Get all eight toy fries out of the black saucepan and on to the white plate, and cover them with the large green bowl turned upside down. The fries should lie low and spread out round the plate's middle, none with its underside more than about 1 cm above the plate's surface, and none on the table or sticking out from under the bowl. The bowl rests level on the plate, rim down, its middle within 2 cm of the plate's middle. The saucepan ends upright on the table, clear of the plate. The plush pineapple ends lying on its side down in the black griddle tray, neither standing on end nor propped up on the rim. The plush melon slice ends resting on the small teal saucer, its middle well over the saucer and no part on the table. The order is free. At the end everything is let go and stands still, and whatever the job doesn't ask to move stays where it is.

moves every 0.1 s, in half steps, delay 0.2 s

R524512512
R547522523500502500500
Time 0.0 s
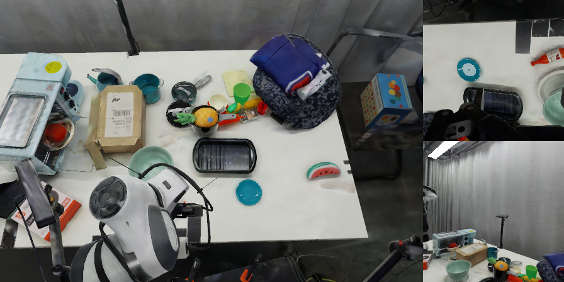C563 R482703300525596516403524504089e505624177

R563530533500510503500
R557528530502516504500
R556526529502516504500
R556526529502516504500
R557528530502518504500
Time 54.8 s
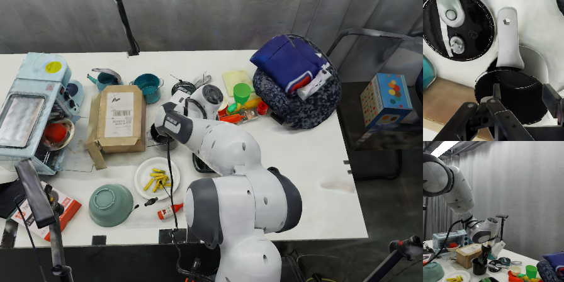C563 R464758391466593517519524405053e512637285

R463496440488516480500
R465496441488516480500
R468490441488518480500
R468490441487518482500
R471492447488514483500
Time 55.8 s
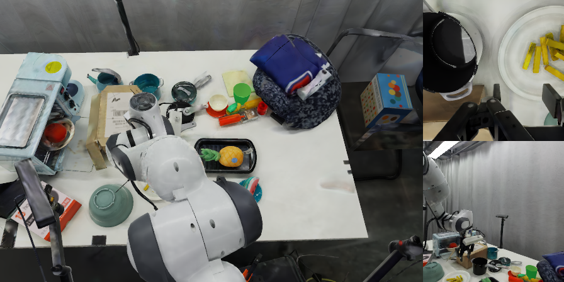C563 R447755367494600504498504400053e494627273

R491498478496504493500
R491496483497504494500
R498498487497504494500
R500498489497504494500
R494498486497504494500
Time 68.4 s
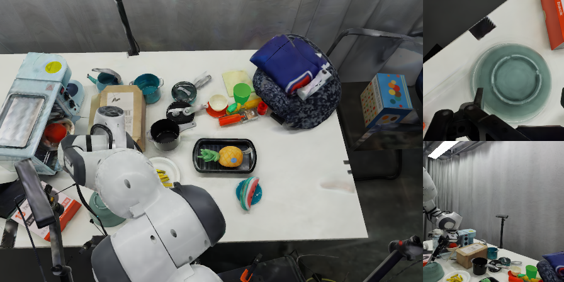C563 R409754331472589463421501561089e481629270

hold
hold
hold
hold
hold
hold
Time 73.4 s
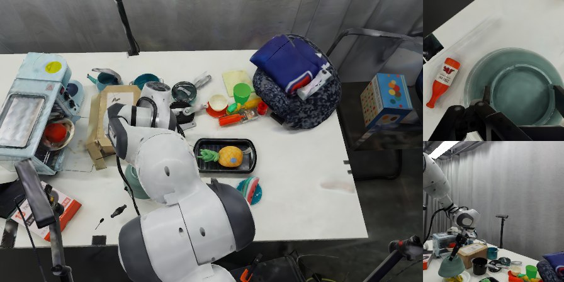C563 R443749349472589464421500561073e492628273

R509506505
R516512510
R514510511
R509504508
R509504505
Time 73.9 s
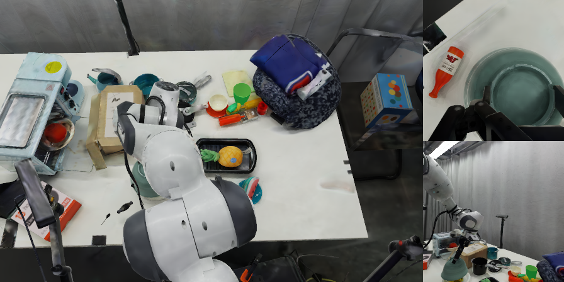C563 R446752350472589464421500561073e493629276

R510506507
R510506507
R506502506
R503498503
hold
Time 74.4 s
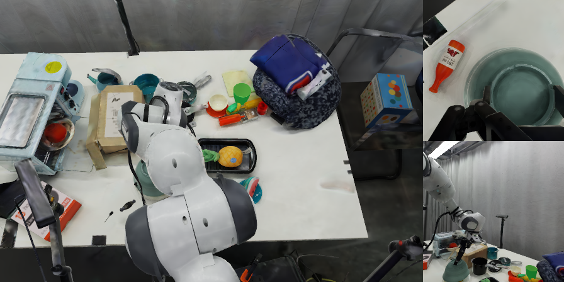C563 R448754351472589464421500561073e493631277

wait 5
R500512500
R500524500
R499530501
R496518502
R496510502
R499510501
R499516501
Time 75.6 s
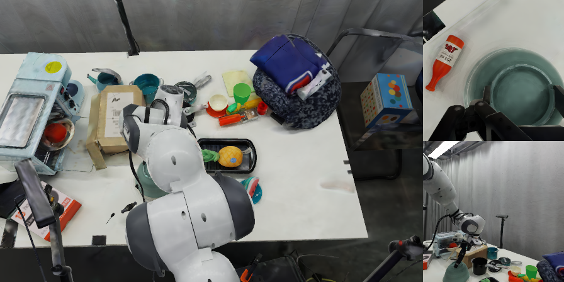C563 R448758352472589463421500561073e492632279

R497518500
R497516500
R497512500
R499508501501500499515
R497502500501500499515
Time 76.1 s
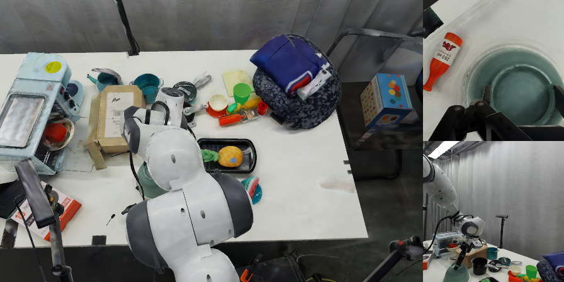C563 R448762352472589463421500561073e492633280

R497502500500500500515
R499502501500502500509
hold
hold
hold
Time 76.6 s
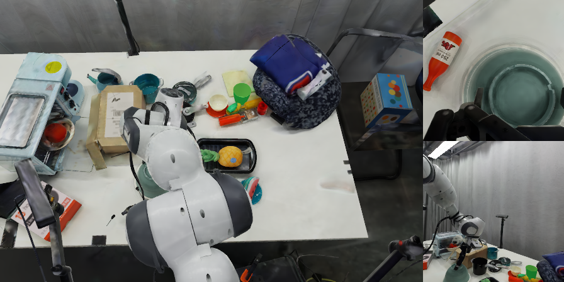C563 R448762352473589464421501561088e493632279

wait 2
R506464508
R513428515
R520404519
R523410519
R512458511
R504490501
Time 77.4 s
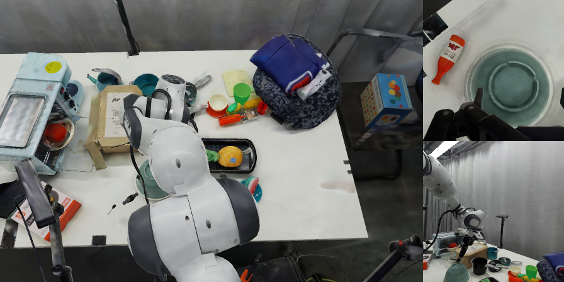C563 R451744356472589464421500562088e494630277

R501508496
R503504500
hold
hold
hold
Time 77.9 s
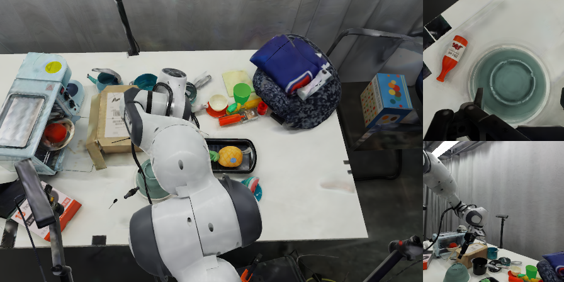C563 R451744356472589464421500561088e495629276

hold
hold
hold
hold
hold
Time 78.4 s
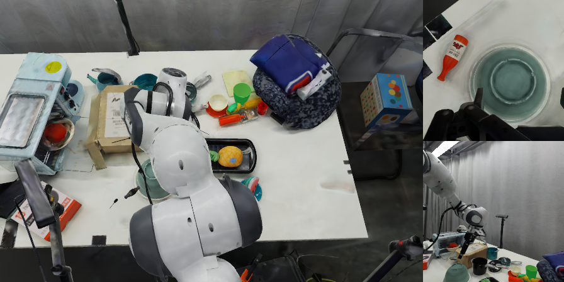C563 R451744356473589464421501561088e495629276

hold
hold
hold
hold
hold
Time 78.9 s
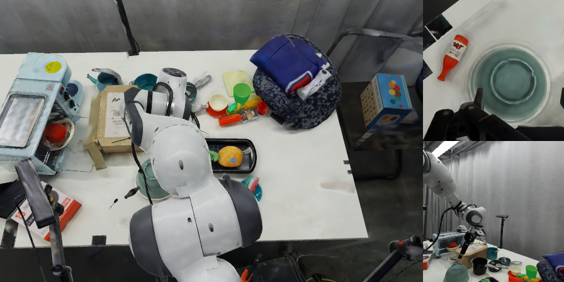C563 R451744356473589464421501561088e495629276

done
